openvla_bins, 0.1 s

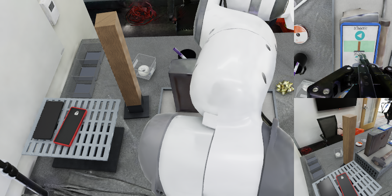R 307 -131 854, 11 57 81, -12 82 -56, 1. Camera 1066, -16 -56 -81

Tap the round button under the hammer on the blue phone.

133 129 129 128 128 128 1
